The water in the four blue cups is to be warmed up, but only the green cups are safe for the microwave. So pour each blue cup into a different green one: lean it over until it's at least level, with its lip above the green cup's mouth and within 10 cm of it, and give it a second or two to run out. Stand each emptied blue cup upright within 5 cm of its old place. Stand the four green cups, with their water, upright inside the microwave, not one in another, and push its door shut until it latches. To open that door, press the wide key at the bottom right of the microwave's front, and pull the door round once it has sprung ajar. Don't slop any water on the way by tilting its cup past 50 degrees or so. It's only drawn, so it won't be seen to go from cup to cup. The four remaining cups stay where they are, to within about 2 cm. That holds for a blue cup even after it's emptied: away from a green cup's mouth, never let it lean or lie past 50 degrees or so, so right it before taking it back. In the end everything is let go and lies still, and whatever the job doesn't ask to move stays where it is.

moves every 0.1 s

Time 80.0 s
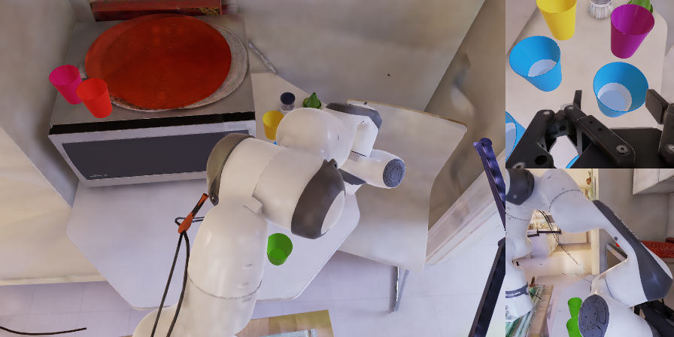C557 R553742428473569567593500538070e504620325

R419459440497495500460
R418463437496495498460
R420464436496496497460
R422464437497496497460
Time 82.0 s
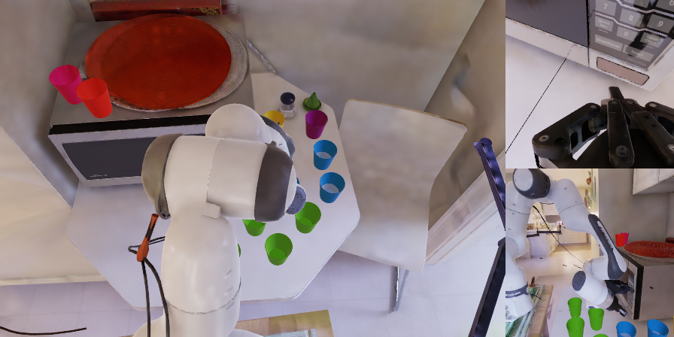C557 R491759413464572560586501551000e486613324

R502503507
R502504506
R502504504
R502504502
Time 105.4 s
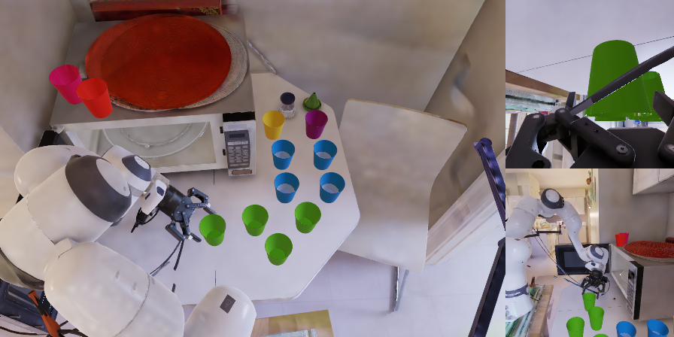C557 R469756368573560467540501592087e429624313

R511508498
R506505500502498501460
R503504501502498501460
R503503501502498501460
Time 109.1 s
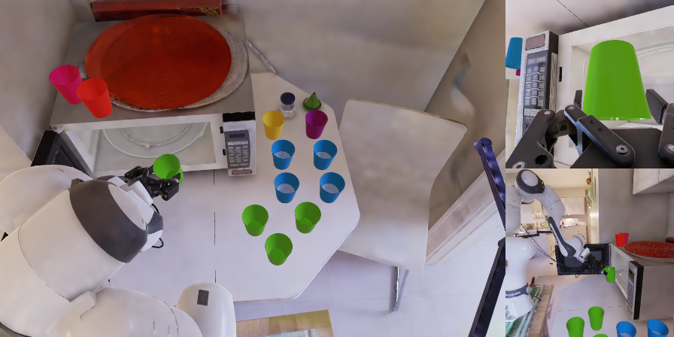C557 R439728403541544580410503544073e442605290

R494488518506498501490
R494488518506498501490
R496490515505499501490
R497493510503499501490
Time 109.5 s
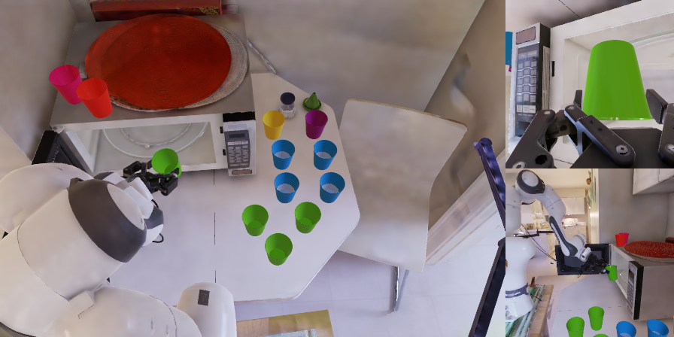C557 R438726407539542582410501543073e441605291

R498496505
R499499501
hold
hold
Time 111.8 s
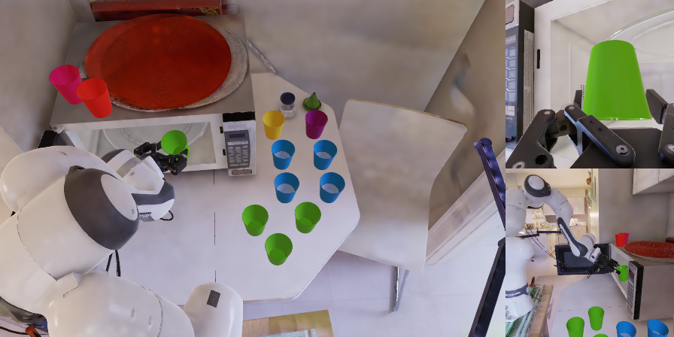C557 R443725424540540583410500543073e436611300

R500519563
R500519562499497501490
R500520562499497501490
R498521556499496501490
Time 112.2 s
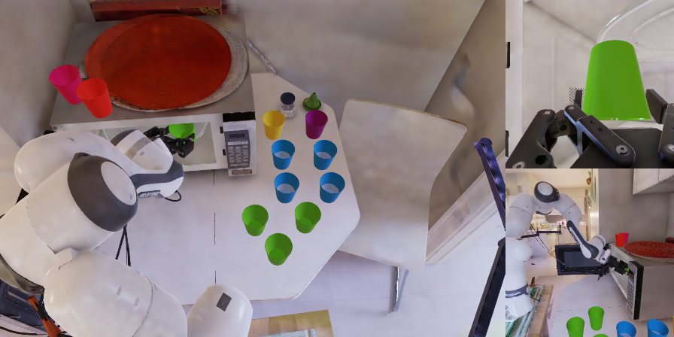C557 R447727440540539583410500543073e433619310

R497523551498496500490e494534539
R494523541498497500490e499529534
R493522534498497501490
R492517523498497501490
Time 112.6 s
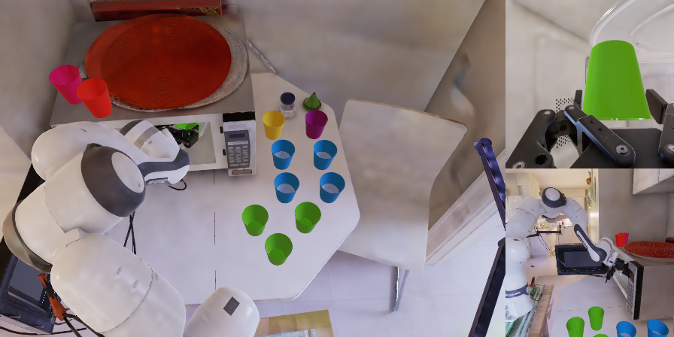C557 R448731451540539583410499543073e433625318

R491512515497497500490
R490510509497497500490
R490509506497497500490
R491510505497497500490
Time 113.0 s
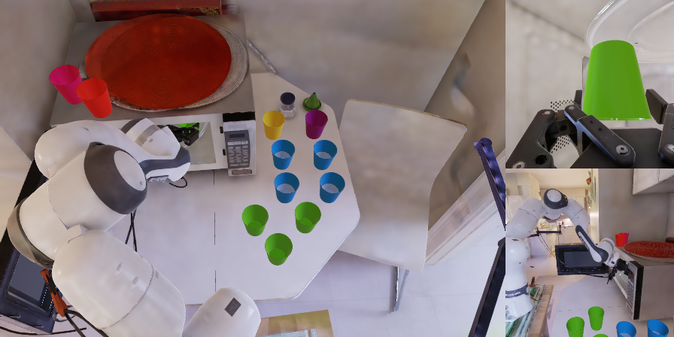C557 R448732453539538584410499543073e433626320

R491510504497497500490
R493508504497497500490
R496506503
R499502503
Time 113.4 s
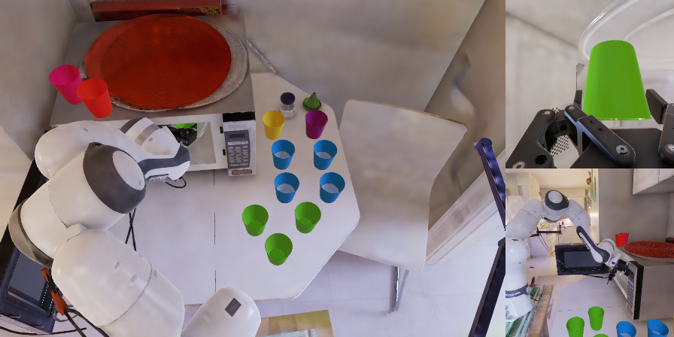C557 R446734454537541583409500541073e432628321

R500500501
hold
hold
hold
R500498499
R501498499
R501498499
R501498499
R501499499
R500499499
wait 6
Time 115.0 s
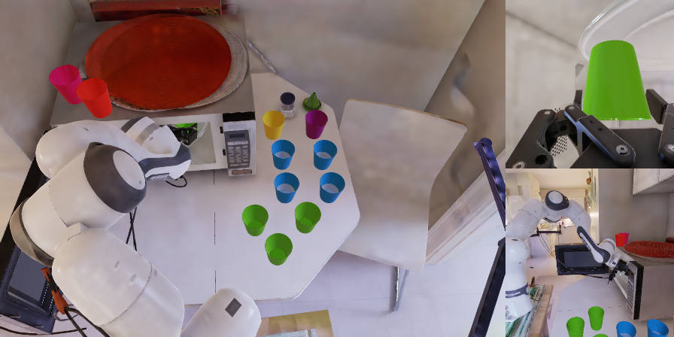C557 R446735454537541584408501540073e432628321

R500499499500501500515
R500499498500501500515
R500499498500501500515
R500500498500501500509
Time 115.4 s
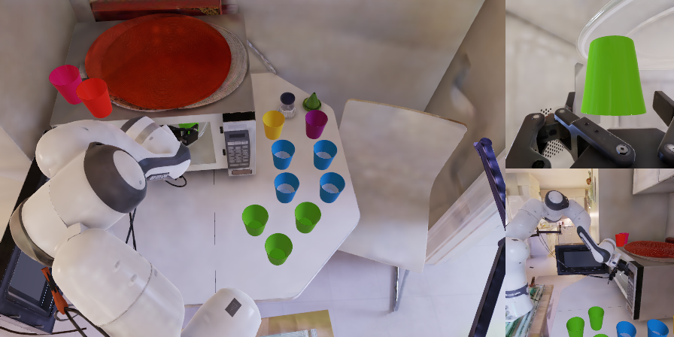C557 R446734454537541584408500540088e432628321

R501500498
R502501498
R502501498
R502501498
R501501498
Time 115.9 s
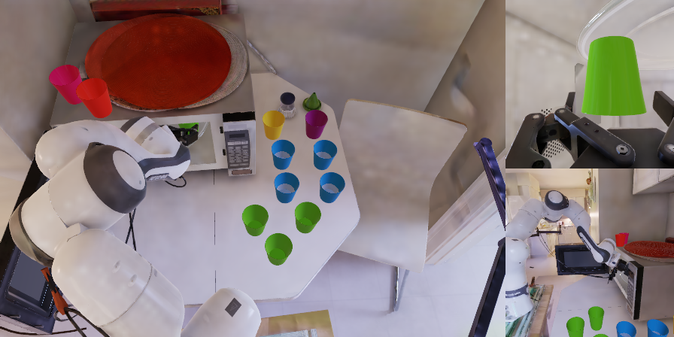C557 R446734454537541583409500540088e432628321

hold
hold
R496497490
R492494481
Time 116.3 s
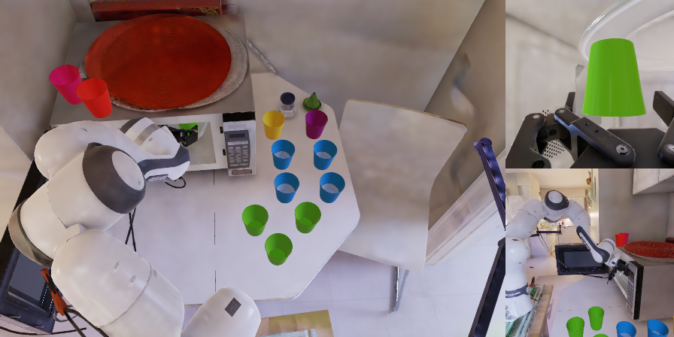C557 R445735453537542583409500541088e432627320

R487491468
R485487460
R489482448e518462468
R494479440e527455464
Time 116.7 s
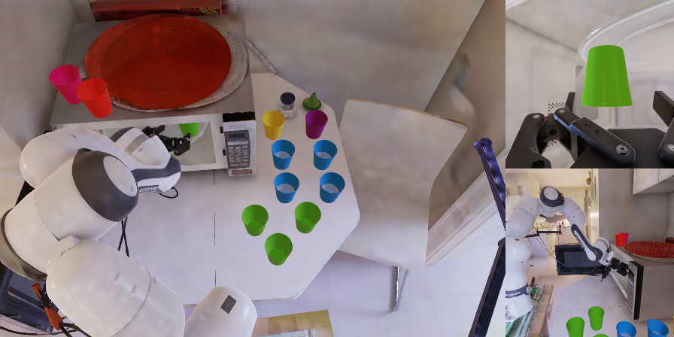C557 R441733442537541583408501540088e432622313

R502477430500502500500
R507475424500503501500
R521480422499509503500
R533486421497516506500
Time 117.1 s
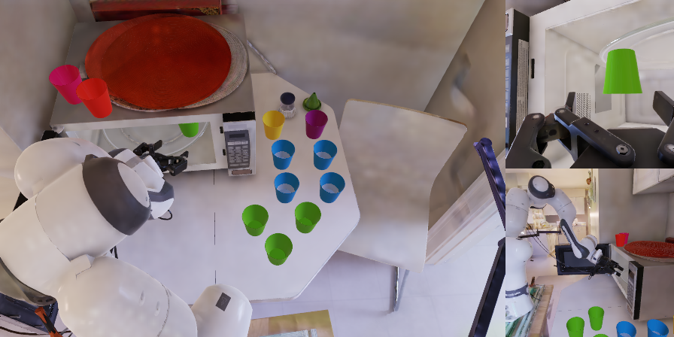C557 R443729422541542581411500546088e440610303

R547497429495523508500
R556504439494528509500
R560508448494531509500
R561510455495532509500
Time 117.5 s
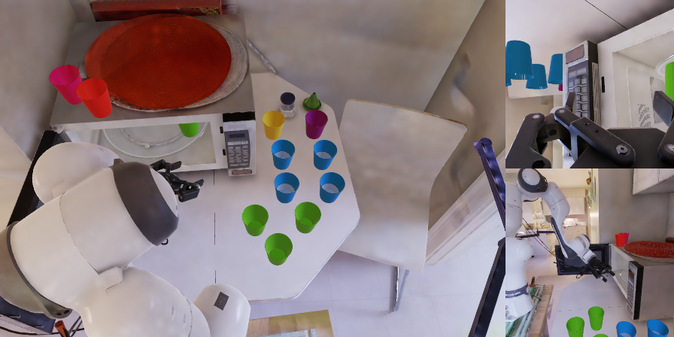C557 R459732402558552563428497569088e450603298

R560511458495532509500
R560512460495533510500
R561512461495533510500
R561512461495533510500
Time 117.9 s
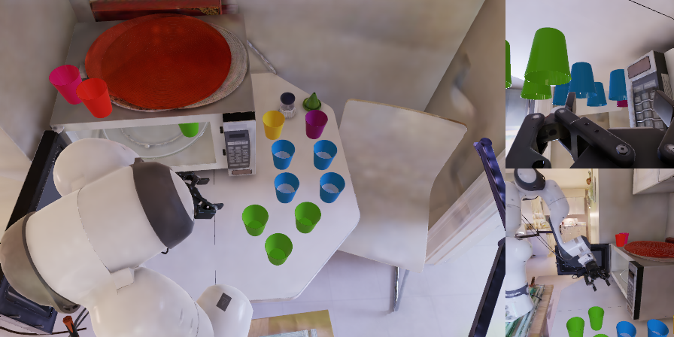C557 R476739387569562536455498589088e455602299

R556511464495530509500
R551510468496528508500
R539507477498522507500
R529505485499517505500
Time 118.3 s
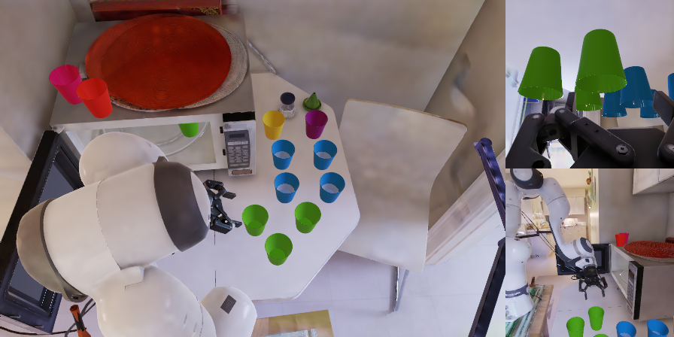C557 R491743376572569513481501598088e459602300

R517501494500510504500
R508499501501505503500
R504498505502503502500
R502497507502502502500
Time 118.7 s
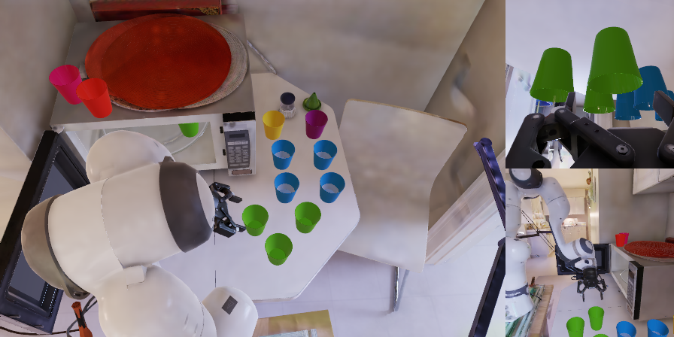C557 R493743374571570508486503599088e460601301

R503497507502502502500
R503497508502501501500
R502497508
R501498508
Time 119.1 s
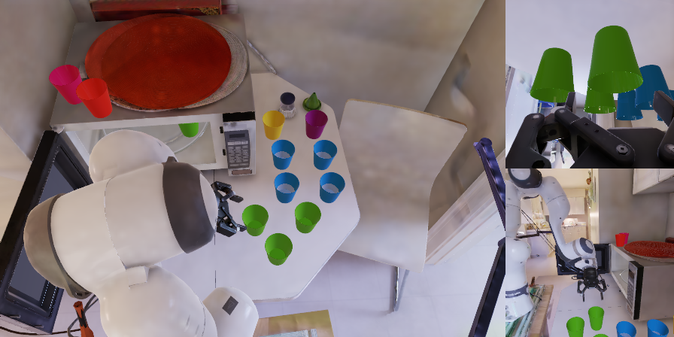C557 R494743374570571508488502599088e461601300

R500498507
R500499505
R500500503
hold
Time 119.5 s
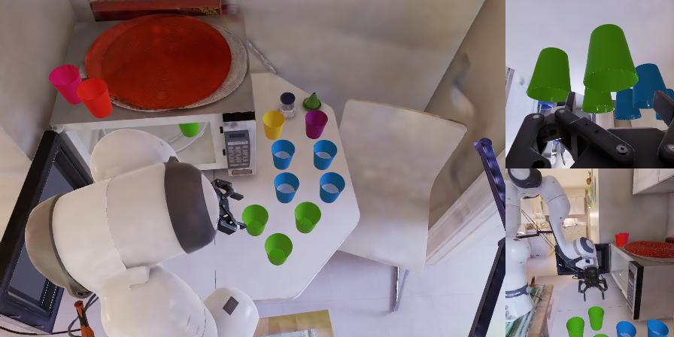C557 R494743375570571508488501599088e461601301

hold
hold
hold
hold
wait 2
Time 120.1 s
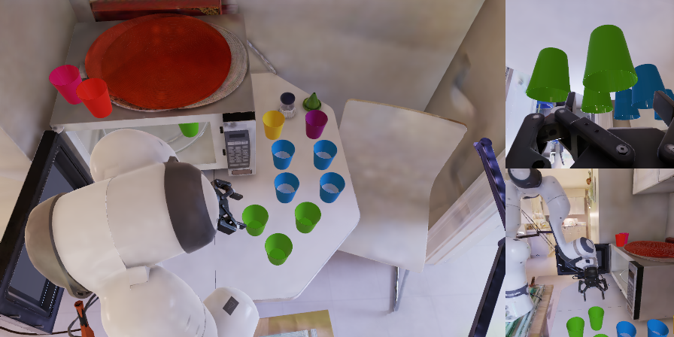C557 R494743375570571509487501599088e461601301

hold
hold
hold
hold
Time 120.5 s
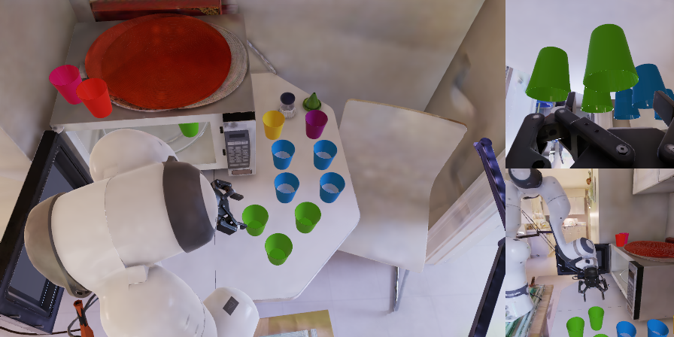C557 R494743375571570509487501599088e460602301

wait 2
R500510501
R500520500
R503531500
R505538500
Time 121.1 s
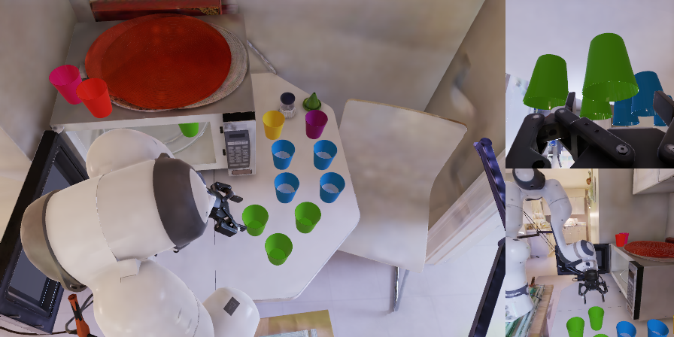C557 R494748375569572509486501599088e457604304

R512533501
R517526503
R521518505
R522512506
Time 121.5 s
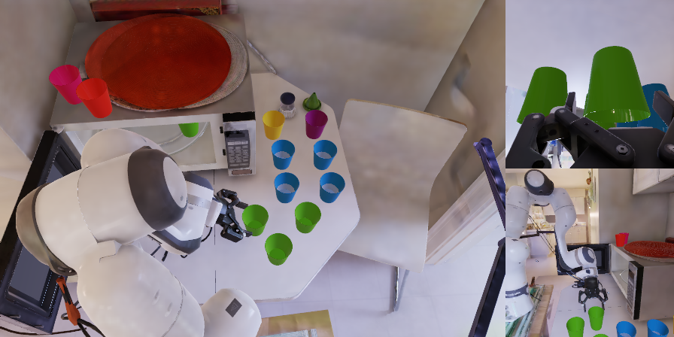C557 R498756375570571508486502599088e450609310

R516507505e489510508
R510502504e491506503
R505499504502501500460
R501497503502500500460
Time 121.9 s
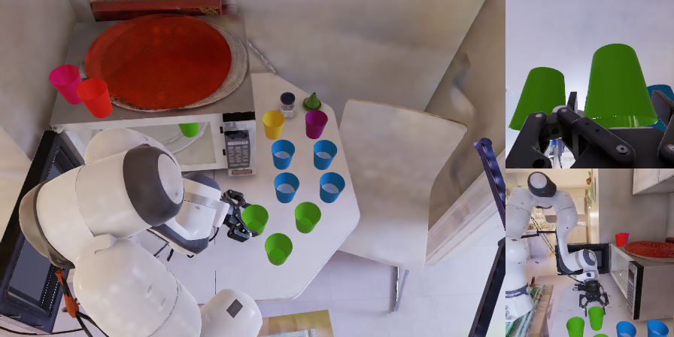C557 R502758376570571508487502599080e448611313

R500497502502500500460
R500496501502500499460
R500497500502501499460
R500499499501501499460
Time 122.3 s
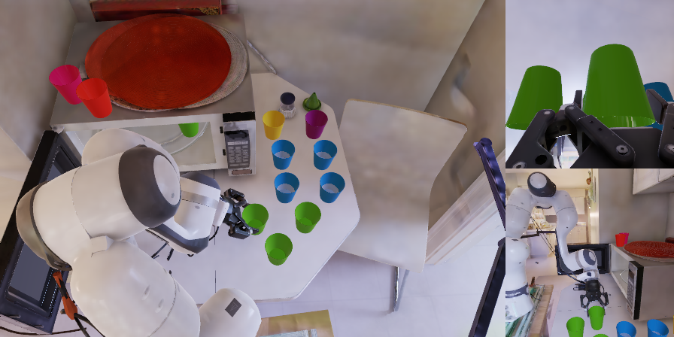C557 R501757377570571509486501599074e447611312

R500500498501501500460
R501500497
R501500497
R500500498
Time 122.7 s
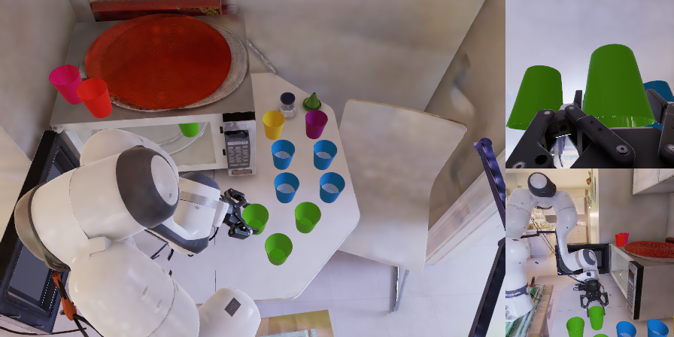C557 R502757377571570509487500599074e447611312

R499500498
R497486499
R495472499
R491450500500498500490
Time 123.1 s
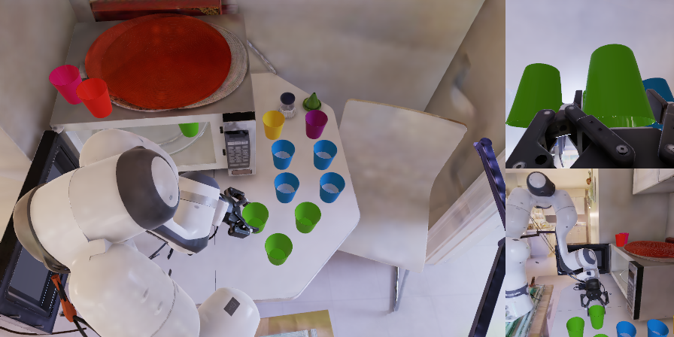C557 R502756377571570510487499599074e447611311

R488432500499496500490
R467432506498487500490
R449440511498480501490
R433457517499473500490
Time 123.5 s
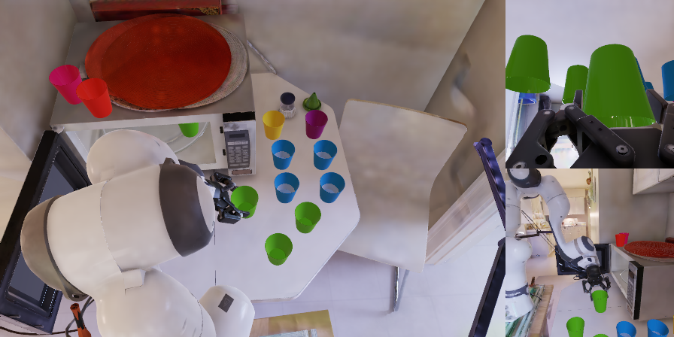C557 R491738383570569520475497597074e461601299

R427470521499469498490
R425478525500466495490
R426481528501466493490
R426483531501465493490
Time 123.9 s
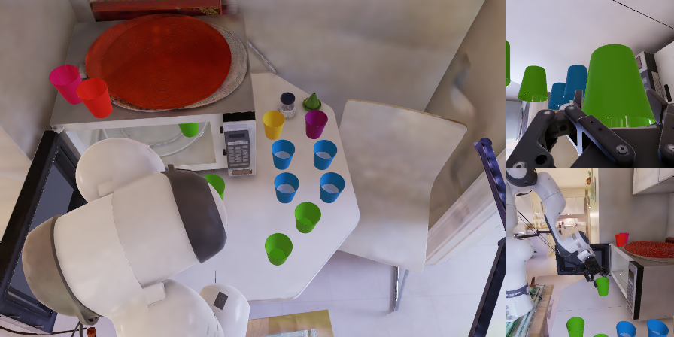C557 R468733389560567544444496583074e464599294

R424483536502465494490
R423484539502465494490
R423485541502465493490
R429487540502468493490
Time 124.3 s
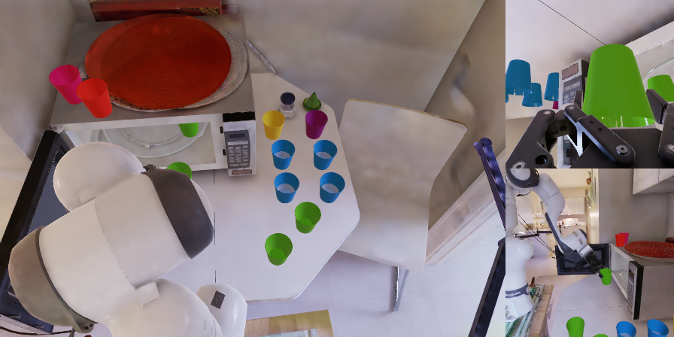C557 R445729398543564564419496559074e460599293

R434489538503471493490
R448491532502477494490
R459493526502482494490
R474495519501488495490
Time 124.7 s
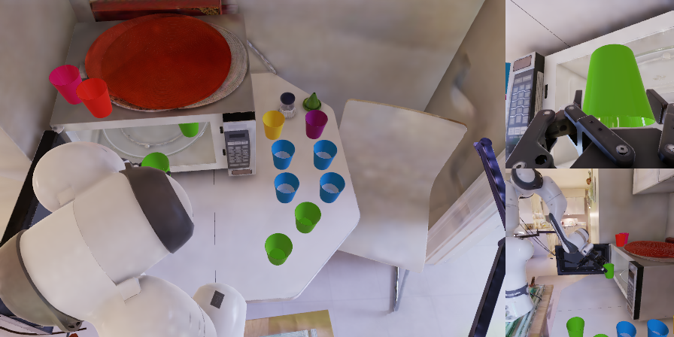C557 R431727404530562573408497540074e455601294

R484495514501493496490
R490496511501496497490
R493495510501497497490
R494495509501497497490
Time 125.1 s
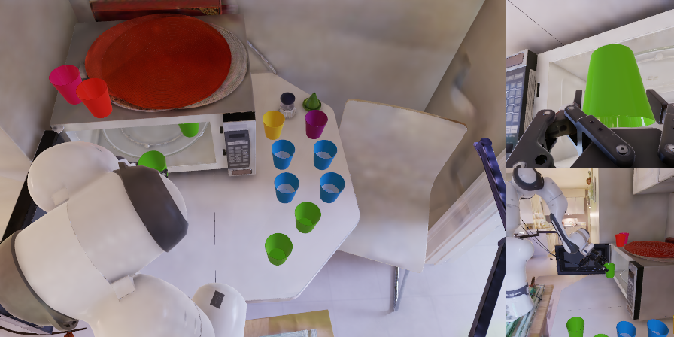C557 R429727405529561574407498538074e453601295

R494495508501497497490
R495496507501497498490
R497498505
R500499504
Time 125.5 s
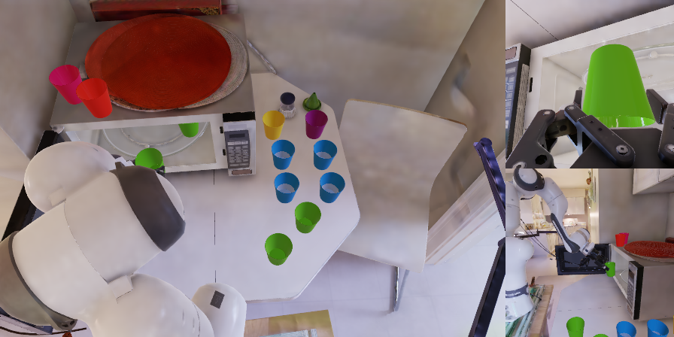C557 R427726407528560575406500535074e452602295

R502500502
R502500501
hold
hold
